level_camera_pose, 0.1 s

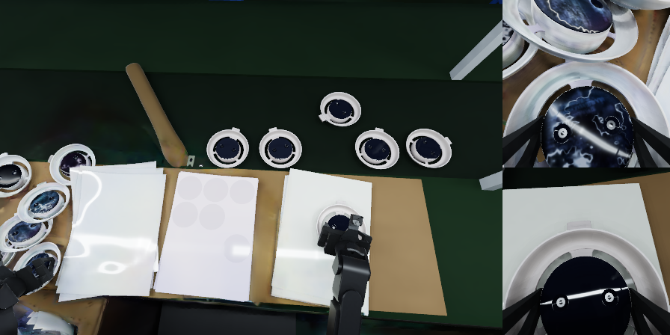R 247 779 94, 16 75 64, 97 0 -23, 87. L -652 774 -14, -20 85 48, 89 -4 45, 87. Camera 816, -3 93 36, 100 3 0
R562695274516575564597500477087 L337694247480585548589496545087

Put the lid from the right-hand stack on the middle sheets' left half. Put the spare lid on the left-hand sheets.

R561691274516574565597500477080 L335689240479585548589497545079
